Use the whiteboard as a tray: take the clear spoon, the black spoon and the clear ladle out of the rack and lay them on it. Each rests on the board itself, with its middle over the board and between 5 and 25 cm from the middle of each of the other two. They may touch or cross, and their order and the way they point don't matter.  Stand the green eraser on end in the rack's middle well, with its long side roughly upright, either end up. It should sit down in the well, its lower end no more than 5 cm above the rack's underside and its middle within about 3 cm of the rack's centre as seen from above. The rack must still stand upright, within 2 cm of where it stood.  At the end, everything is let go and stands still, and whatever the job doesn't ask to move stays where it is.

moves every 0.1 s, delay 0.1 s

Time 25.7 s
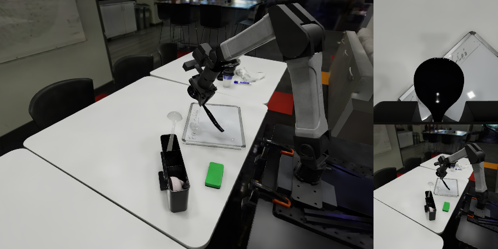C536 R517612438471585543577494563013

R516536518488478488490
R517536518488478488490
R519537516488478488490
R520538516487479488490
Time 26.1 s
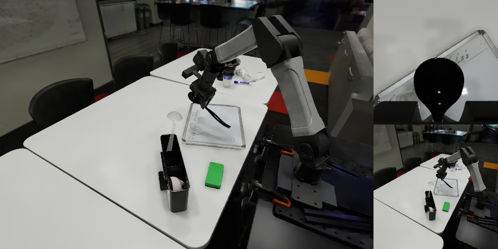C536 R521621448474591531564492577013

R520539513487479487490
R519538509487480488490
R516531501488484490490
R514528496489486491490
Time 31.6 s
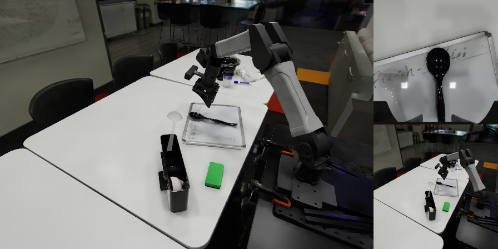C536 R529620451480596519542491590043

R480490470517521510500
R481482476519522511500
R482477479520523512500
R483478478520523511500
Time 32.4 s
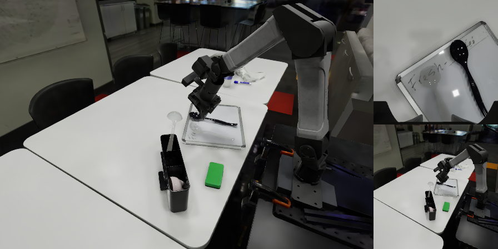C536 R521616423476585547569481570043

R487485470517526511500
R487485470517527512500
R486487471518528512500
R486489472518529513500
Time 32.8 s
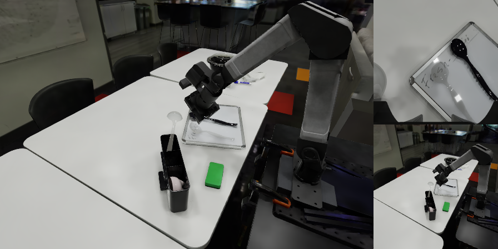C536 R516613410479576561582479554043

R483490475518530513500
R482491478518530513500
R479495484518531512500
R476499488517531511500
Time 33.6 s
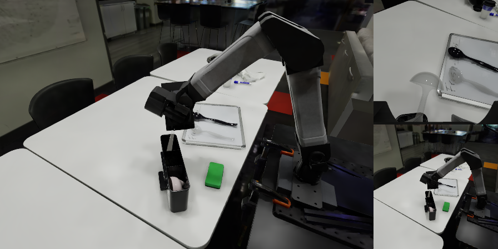C536 R493610398497552585600495506043

R492507507513518502500
R502510509511515500500
R509512510510512499500
R507511509508509498500
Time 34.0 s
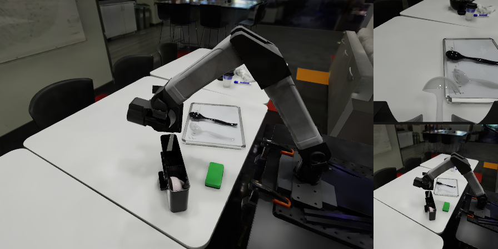C536 R486612401510544589599503488043

R507513510506506497500
R508511510505503497500
R508511512505502497500
R507512513504502497500
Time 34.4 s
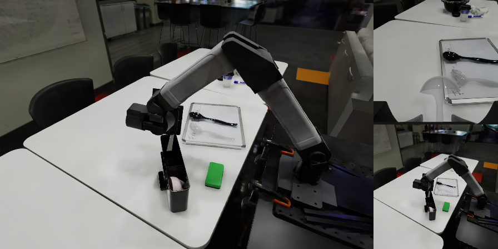C536 R486615402514542590598504483043

R507514511504501496500
R507516509503500496500
R507518509503500495500
R508517507503500495500
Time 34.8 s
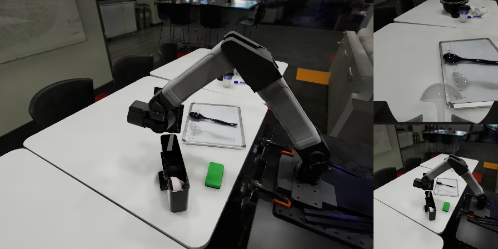C536 R486615406514541590598506482043

R506514506503500496500
R507514503503500495500
R507512502503500495500
R507512502503501495500
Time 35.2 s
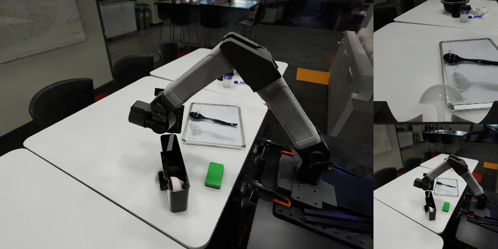C536 R486616407513541590598506483043

R507512501503501495500
R507511501502501496500
R505507500501500497500
R502501500
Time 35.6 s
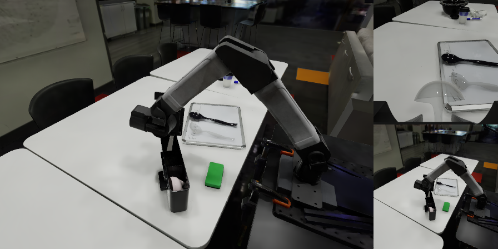C536 R488619407515539591598502482043

R499498500
R498498500
hold
hold
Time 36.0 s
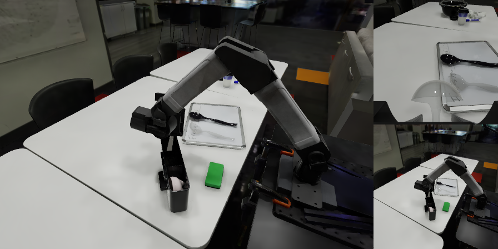C536 R488619407516538591598502482043

R499499500500500501460
R499499500500500501460
R499499500500500500472
R500499499500500500490
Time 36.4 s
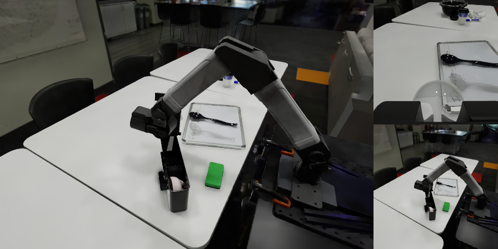C536 R488619407516538591598502482010

R500499499500500500490
R500499500500500500490
R501487501502500500490
R501475502504501499490
R503453509504500499490
R504433517502500500490
R503416524500500502490
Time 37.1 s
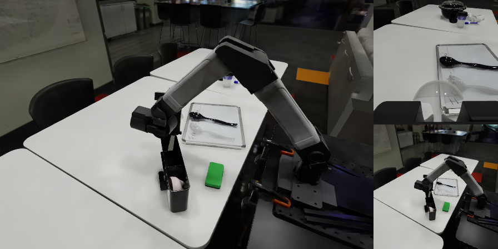C536 R489617408517536592598500482010

R501427522501501503490
R502429522499500503490
R505446514497498499490
R507452511495498497490
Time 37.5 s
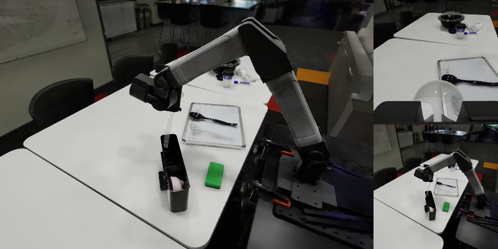C536 R489597416517535592598505480010

R504463506495498499490
R503472502496498501490
R503481498496498501490
R502486496497498501490
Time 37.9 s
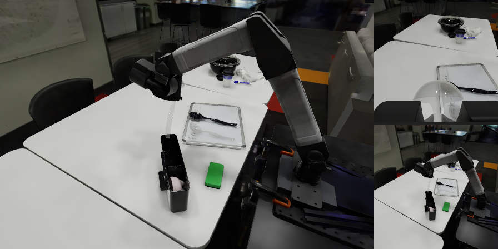C536 R490590419518535592598502481010

R502486497497498501490
R501486497497498502490
R501486498498499502490
R500489499
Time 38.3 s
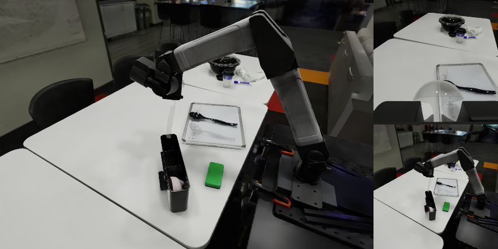C536 R490589418516537591598501482010

R500494500
hold
hold
hold
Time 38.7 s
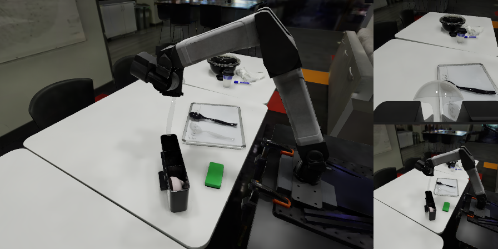C536 R490586418516538591598502482010

hold
hold
R504500510499496499490
R508500519498492497490
R514503530496487496490
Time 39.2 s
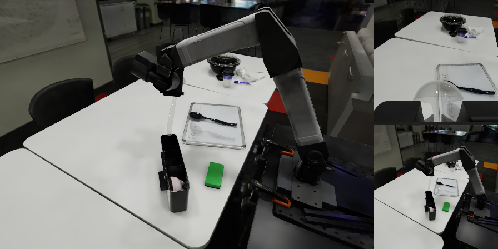C536 R492586419515539591599500484010

R514506537496484496490
R510511539495480495490
R505515537495477495490
R502519535495475494490
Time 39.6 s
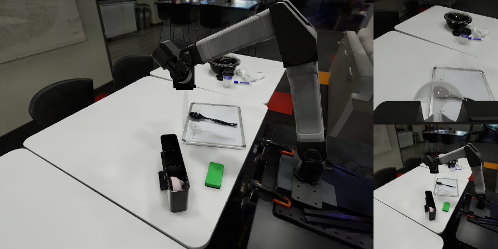C536 R501588430508545589600493494010

R502521533495474494490
R502522532495474494490
R503523531496474494490
R504526530496474494490
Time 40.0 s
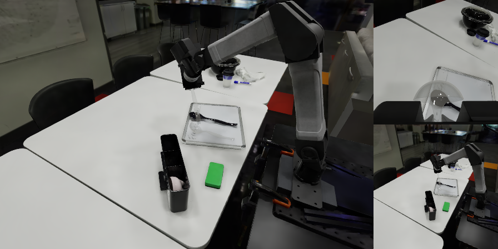C536 R506594442494551586598487514010

R505533529495474493490
R505540527494475492490
R506549526493475490490
R506555525492475489490
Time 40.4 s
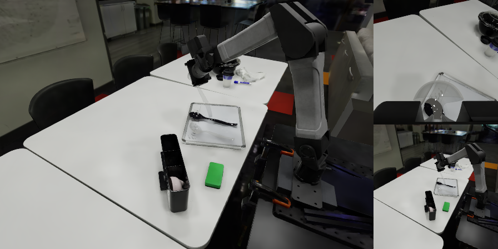C536 R512597453481555581593483533010

R504552526492475490490
R503544528494475492490
R503539529495475493490
R505541527494476492490
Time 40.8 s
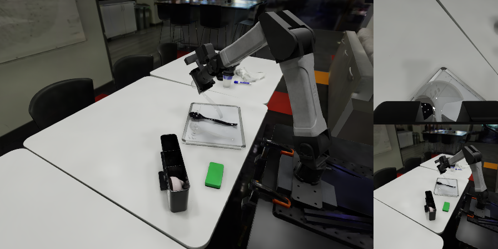C536 R517609462471564571582479553010

R507547525492476491490
R510553520490476490490
R513557516489476489490
R514560513488476488490
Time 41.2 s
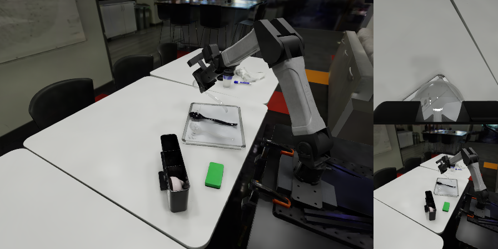C536 R520614475461567563569476568010

R514560512488477488490
R509551502489482491490
R508551497489483491490
R506550494489484492490
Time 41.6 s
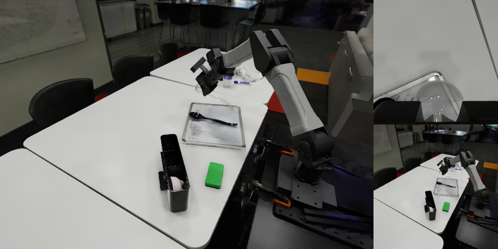C536 R525623483457573552555475580010

R505550498490485492490
R507548494491488493490
R508547489491491494490
R506545487491493495490
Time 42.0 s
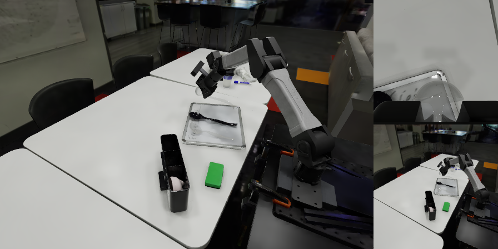C536 R526628486455577545544475587010

R503542490493495496490
R502541491494495496490
R503540491494496496490
R503539492494496496490
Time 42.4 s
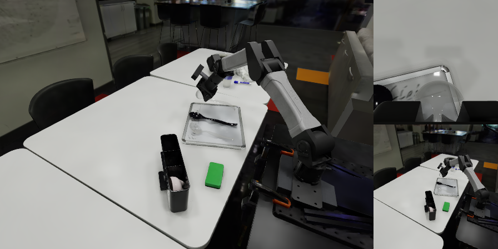C536 R526632486455579541539477589010

R504539492494496497490
R504538491494497497490
R505535490494498497530
R504533490494498497530
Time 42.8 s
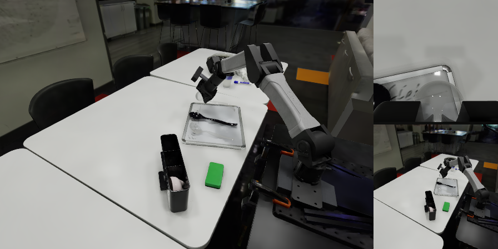C536 R527635486454580539537477590011

R503531490495498498527
R502530491495499498506
R503531490495499498500
R503529491495499498500
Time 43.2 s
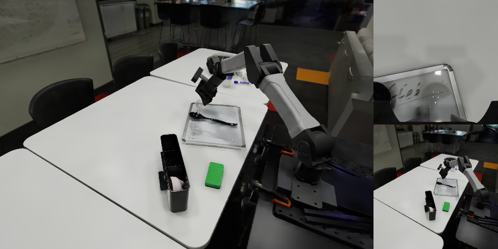C536 R527637486455581538536478591041

R502520494497499498500
R501508497
R499497501
R499497501
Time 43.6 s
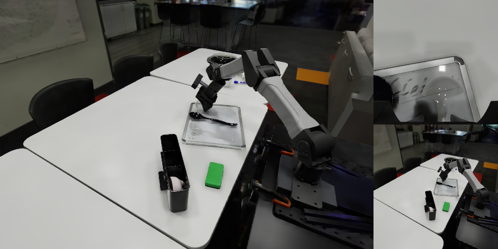C536 R528644484456583534535481592040

R499497501
R499497501
R499497501
R499497501
R499497501
R500497501
R500497501
R500498501
R500498501
R501498501
R501498501
R501498501
R500498501
R500498501
R501498501
R501498501
R500498501
R500498501
R500498501
R500498501
R500498501
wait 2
R498486504502501502500
R496474508505501502500
R494451514508501504500
R493430519511501505500
R495427508509504505500
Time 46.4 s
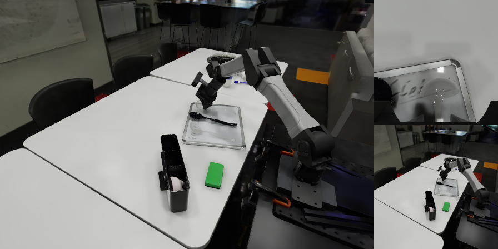C536 R527639485455581537535478591040

R498433493506507504500
R501460473502511504500
R500486461500515505500
R496504457499517506500
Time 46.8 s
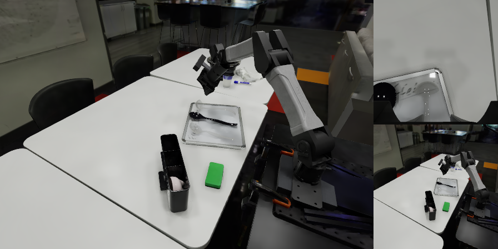C536 R529619483455577545540473587040

R493509459500519506500
R492502465503520508500
R493493471506521509500
R493487474508522510534
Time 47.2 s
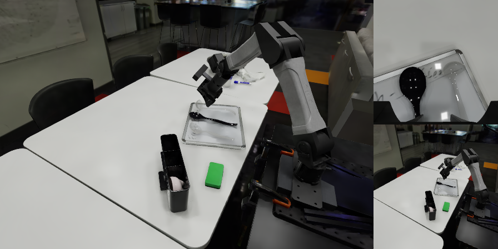C536 R529626464462580546552478582040

R492486475509522510534
R492490473507522510522
R493494470506522510500
R495496468505522509500
